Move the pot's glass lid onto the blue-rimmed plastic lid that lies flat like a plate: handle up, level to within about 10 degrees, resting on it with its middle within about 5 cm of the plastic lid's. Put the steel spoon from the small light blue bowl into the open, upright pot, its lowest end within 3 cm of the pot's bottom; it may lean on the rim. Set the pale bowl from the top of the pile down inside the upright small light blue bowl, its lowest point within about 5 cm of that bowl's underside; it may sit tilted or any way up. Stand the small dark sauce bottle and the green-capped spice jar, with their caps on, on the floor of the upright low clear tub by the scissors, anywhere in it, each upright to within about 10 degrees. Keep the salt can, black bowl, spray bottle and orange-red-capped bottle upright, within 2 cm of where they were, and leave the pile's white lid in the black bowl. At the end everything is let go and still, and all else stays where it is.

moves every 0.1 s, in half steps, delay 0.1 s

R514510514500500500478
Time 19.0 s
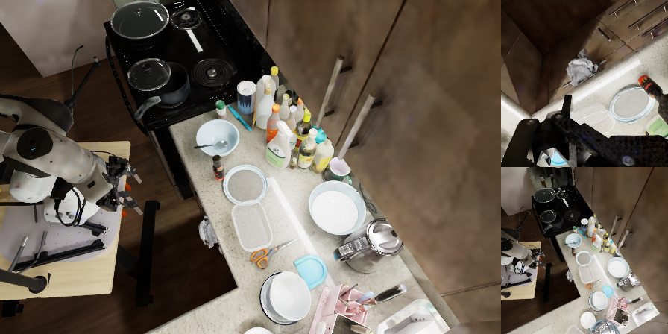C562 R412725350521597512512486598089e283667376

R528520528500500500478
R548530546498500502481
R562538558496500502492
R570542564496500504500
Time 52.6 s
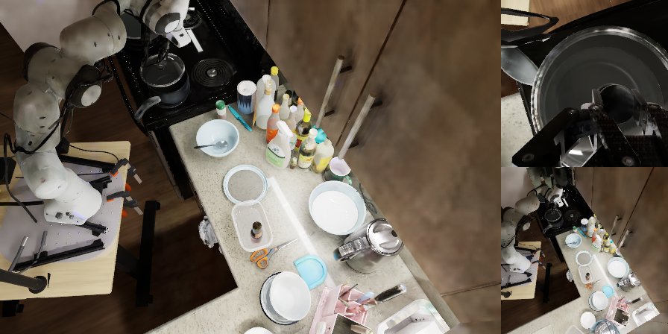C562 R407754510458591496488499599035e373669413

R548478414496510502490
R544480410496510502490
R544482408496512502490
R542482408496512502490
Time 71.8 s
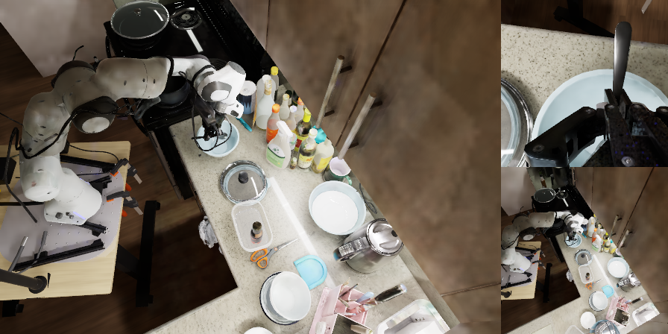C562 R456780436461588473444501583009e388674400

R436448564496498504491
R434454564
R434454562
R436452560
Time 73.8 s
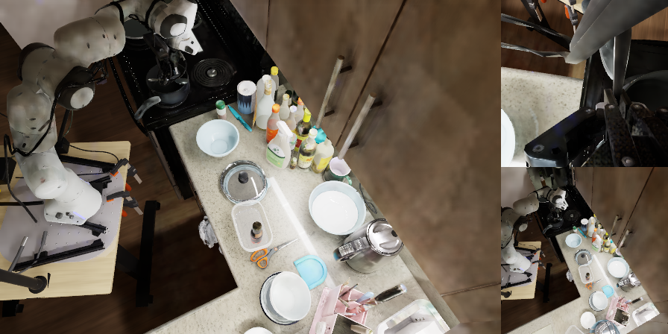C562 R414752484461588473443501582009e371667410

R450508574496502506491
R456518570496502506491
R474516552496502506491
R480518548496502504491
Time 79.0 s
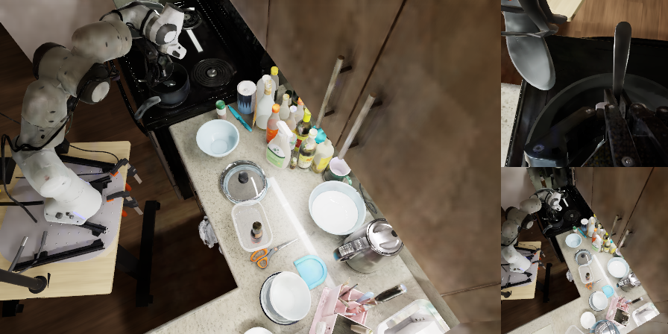C562 R396776502459586470444502583009e374676421

R508536508
R510536510
R510532510
R510532510
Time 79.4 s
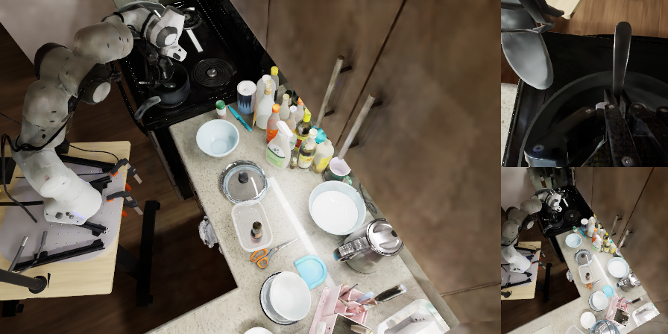C562 R395778502459586470444502583009e374677422

R510532508
R508528508
R508524508
R508522508
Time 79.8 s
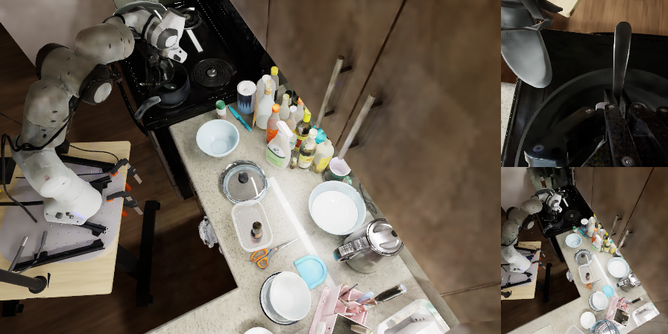C562 R396780502458586470444502583009e375678422

R510518510
R510518510
R508516506
R504512504
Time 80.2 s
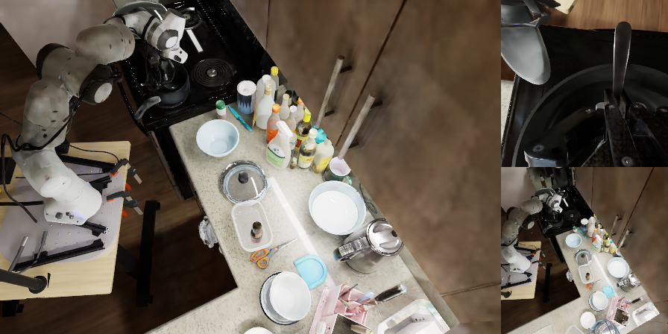C562 R397782502459586471444502583009e375678422

R500506502
hold
hold
hold
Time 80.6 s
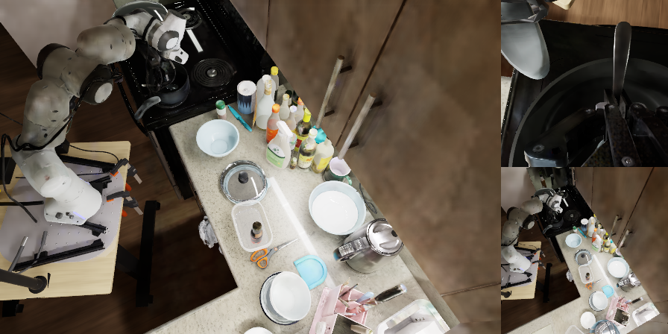C562 R397783503459587471444501583009e375678423

hold
R498500500500500502540
R498500500500500502540
R498498500500500502540
R500496502500500500540
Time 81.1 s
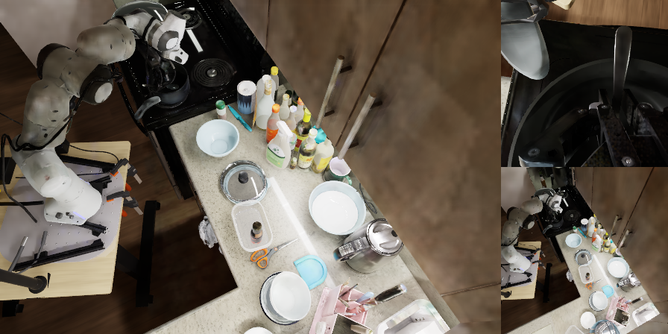C562 R397783503459587471444501583025e375678423

R510478508500500500534
R518460514500500500525
R532442516504502494516
R542430514506504488507
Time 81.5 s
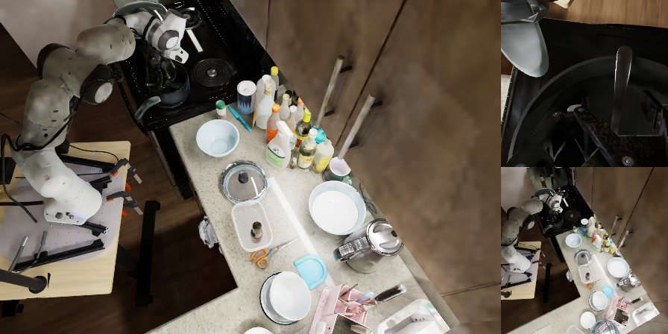C562 R398782504460587472444501583061e375678423

R560436498508506484500
R574446482508506480500
R586458470508506480500
R590470462508504480500
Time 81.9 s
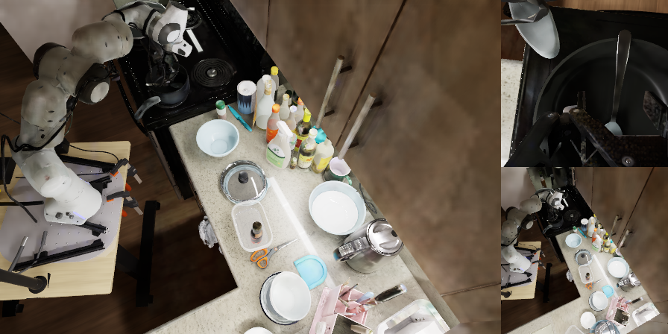C562 R408774505466592478447501585064e374676420

R590478456508504482500
R586480454508504484500
R584480452508504484500
R584480452508504482500
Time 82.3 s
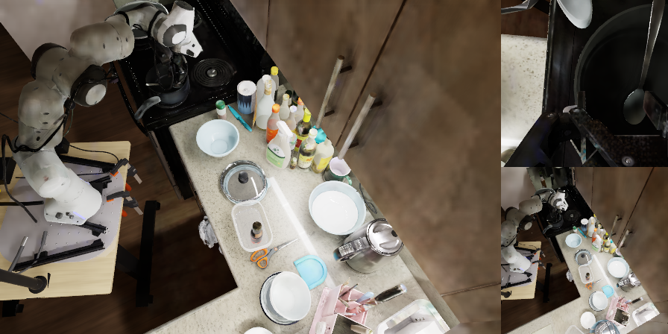C562 R421772500473595483449500586064e374673417

R584480454508504480500
R582480454508502480500
R582480454508502480500
R582482454508504480500
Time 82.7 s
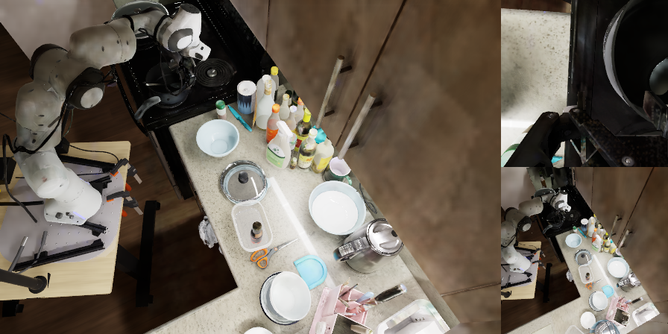C562 R434770495481597489451500587064e375671413

R582486452508504480500
R582488452510504478500
R582492454510504478500
R580496454510504478500
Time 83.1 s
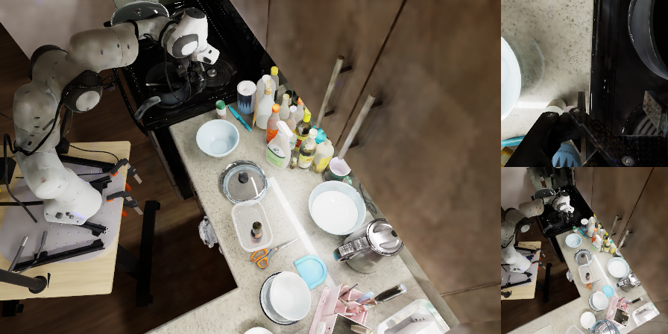C562 R448769490490599495454500589064e376670410

R572500456508504480500
R566502458508504482500
R542500468504502486500
R536500472504502488500
